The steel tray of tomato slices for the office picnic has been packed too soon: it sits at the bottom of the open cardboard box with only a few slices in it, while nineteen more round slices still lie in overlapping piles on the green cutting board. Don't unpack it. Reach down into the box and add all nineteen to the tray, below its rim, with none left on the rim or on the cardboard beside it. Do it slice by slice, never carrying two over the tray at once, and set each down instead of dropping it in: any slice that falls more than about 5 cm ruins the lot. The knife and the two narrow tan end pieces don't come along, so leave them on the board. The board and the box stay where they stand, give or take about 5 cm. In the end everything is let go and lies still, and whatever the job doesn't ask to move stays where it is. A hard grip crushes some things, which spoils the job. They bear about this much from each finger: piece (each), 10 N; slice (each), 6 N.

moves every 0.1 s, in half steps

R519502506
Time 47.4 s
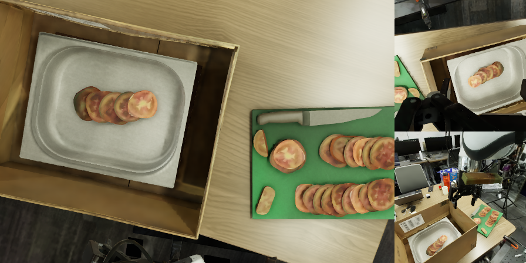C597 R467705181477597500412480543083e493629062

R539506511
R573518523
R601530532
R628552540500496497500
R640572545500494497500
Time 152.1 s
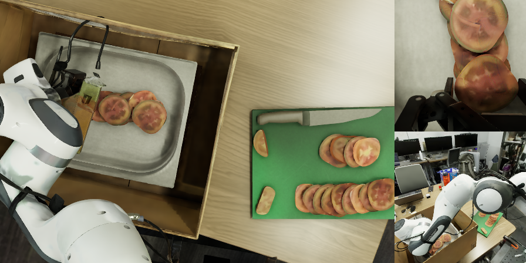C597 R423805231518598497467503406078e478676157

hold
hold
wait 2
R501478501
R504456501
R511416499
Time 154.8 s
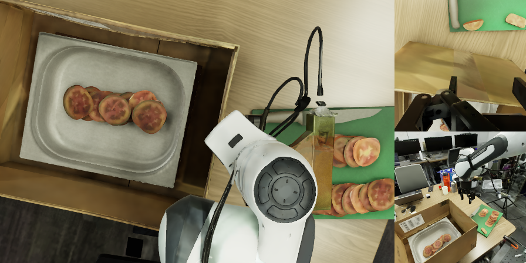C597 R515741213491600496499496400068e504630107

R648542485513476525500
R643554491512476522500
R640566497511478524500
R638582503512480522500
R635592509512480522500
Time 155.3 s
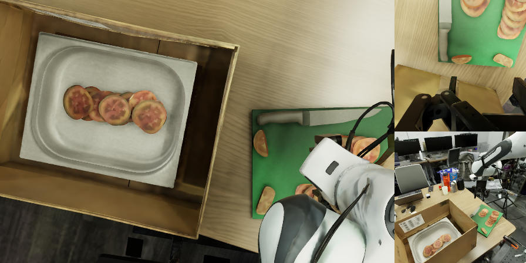C597 R544752205482598497510499401068e514632110

R631604516512482519500
R629614522512484519500
R619630527511486518500
R613642527511486515500
R595648529511488512500
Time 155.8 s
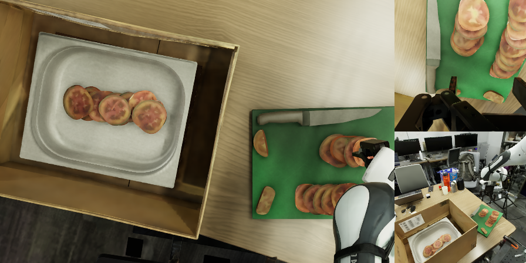C597 R566773200475597498516503401068e531641118

R579650531508490510500
R558636531507492507500
R543622533507492504500
R530596532506494503500
R524576530506494500500
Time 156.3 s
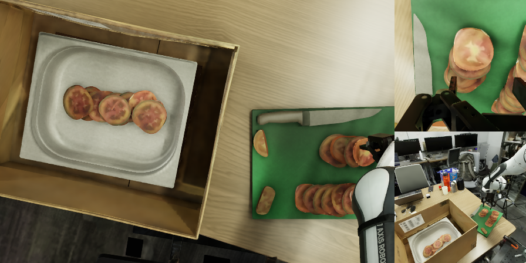C597 R573795201471596499517504402068e543654126

R521548527506494500500
R520528526506494500500
R520514523506494500500
R518508522504494498500
R517510520504494498500
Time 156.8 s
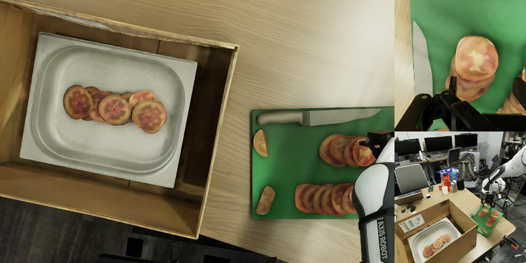C597 R574799202472596500517505402068e545657128

R515510519503494500500
R512512516503494500500
R508512512
R502508507
R499504504
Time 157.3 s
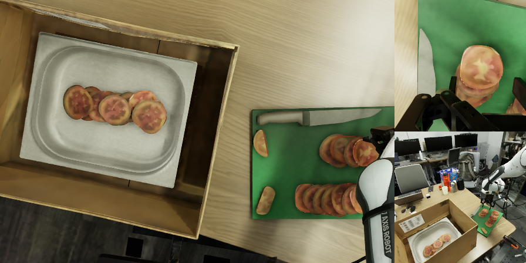C597 R576800204472596501520507402068e546659129

hold
R497494500
R497494497
R497494494
R497494494
R497494494
R497494494
R496494496
R496494496
R496494496
R496494496
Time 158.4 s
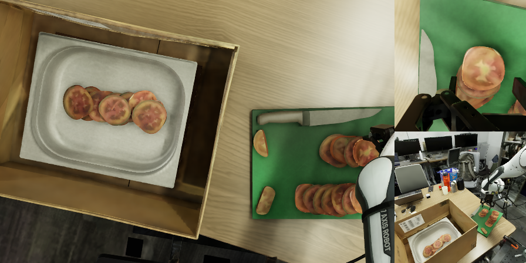C597 R576801205472596501521507402068e546659129

R496494496
R497496497
R497498497
R497500497
hold
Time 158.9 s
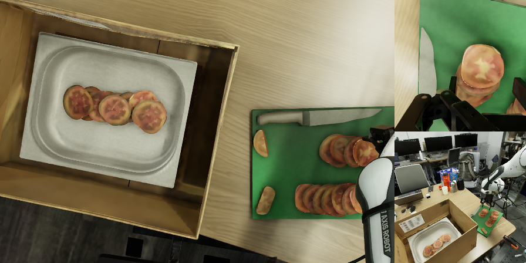C597 R576800204472596500520506402068e546659129

hold
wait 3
R501506501503500497500
R501512501
R503518503505502494500
R506522505508502491500
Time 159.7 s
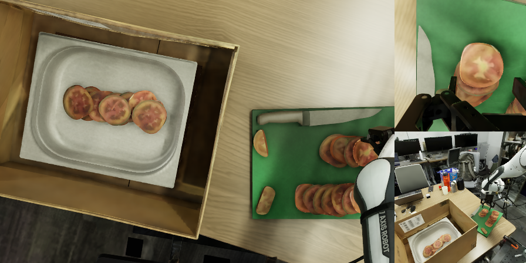C597 R575801204472596501520507402068e546659129

R506526505509502490500
R506526505507500493500
R505526507505500494500
R506528508504500496500e520518499
R506530511e523524499
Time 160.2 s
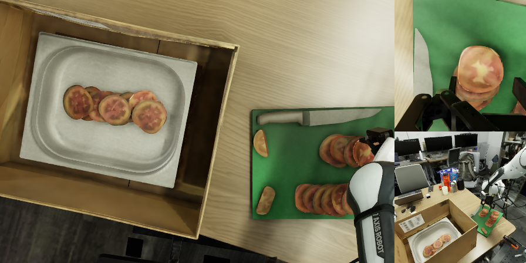C597 R575803203474597503520508402068e546659129

R508530512
R508532515
R507534517
R505530518
R507526519
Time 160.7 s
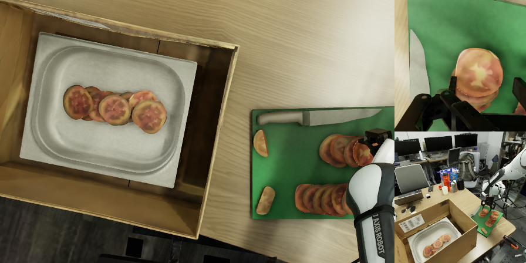C597 R575806202474597503520508402068e547660129

R508522518
R508520518
R509520519
R509520519
R507518517
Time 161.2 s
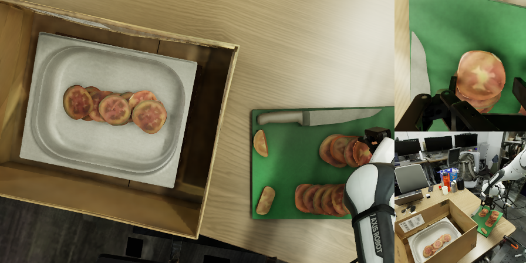C597 R575806203475597503520509402068e548661129

R506514514
R506508508
R506502505
hold
hold
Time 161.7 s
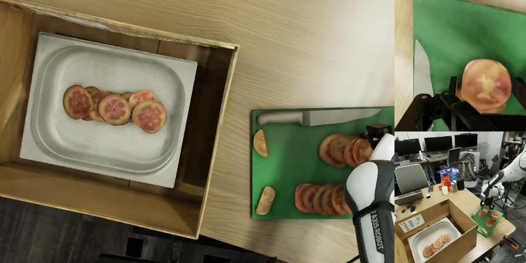C597 R576809205476597505520509402068e549663130

R497496497
R496498496
R496498496
R497498494
R497498494
R497498494
R497498494
R497498494
R497498494
R497498494
R498498496
R500496497
R500496497
R500496497
R500496497500498500493
R500494497500498500493
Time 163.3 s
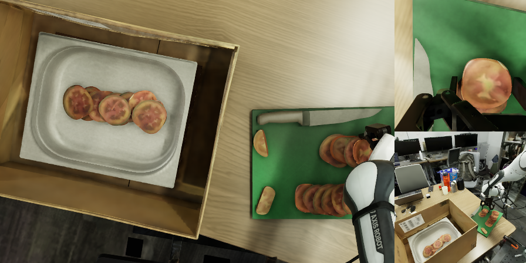C597 R576809205476597504520509402063e549663130

R500494497500498500495
R500494497
R500480497
R501466496
R500456494
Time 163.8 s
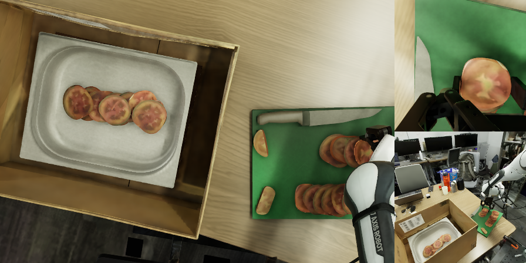C597 R576806205476597504520509402061e548661129

R500448494
R498460496
R496476496
R494490497
R493500499
